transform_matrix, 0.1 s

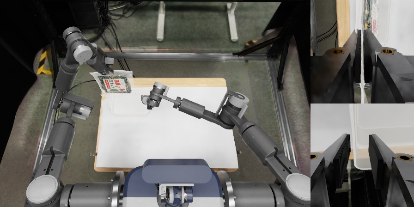R 569 91 101, 50 10 -86, 0 99 11, 21. L 544 251 421, 20 -18 -96, -98 0 -20, 2. Camera -47 39 1350, 42 1 -91, 0 -100 -1
right matrix: -0.864 -0.002 0.504 0.569 0.054 0.994 0.097 0.091 -0.501 0.111 -0.859 0.101; gripper: 0.021
left matrix: -0.040 -0.979 0.199 0.544 -0.984 0.004 -0.179 0.251 0.175 -0.203 -0.964 0.421; gripper: 0.002

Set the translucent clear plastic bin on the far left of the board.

right matrix: -0.864 0.005 0.504 0.569 0.062 0.993 0.096 0.091 -0.500 0.115 -0.858 0.114; gripper: 0.022
left matrix: -0.039 -0.979 0.198 0.544 -0.984 0.003 -0.179 0.251 0.175 -0.202 -0.964 0.421; gripper: 0.000
